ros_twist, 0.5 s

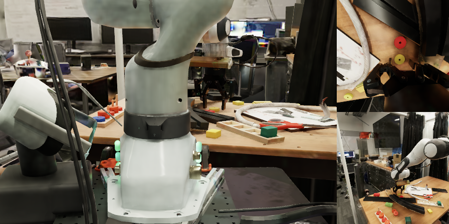R 675 -145 13, 0 0 -100, 40 92 0, 58. Camera -714 -50 274, 98 4 -20, 4 -100 0

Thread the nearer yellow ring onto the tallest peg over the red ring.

twist: {linear: {x: 0.002, y: 0.000, z: -0.002}, angular: {x: 0.00, y: 0.00, z: 0.00}}
gripper: {position: 0.018}
